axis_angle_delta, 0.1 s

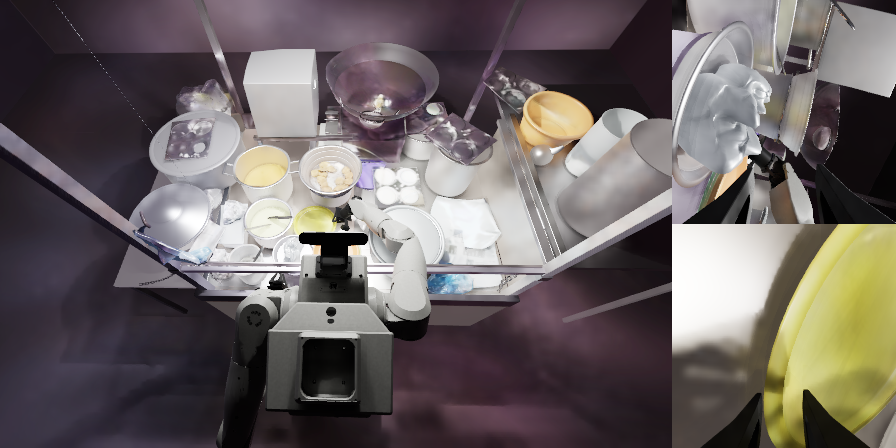R 671 25 29, -5 57 -82, -7 82 57, 25. L 277 271 210, 99 0 -15, 15 17 97, 38. Camera -197 -31 1553, 49 3 -87, 2 -100 -2

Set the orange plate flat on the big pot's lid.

right position: -0.2 -0.8 1.0; rotation: 0.96 0.23 -0.14 0.6; gripper: 2.7
left position: 0.0 0.0 0.0; rotation: 0.55 0.47 0.69 0.1; gripper: 3.8
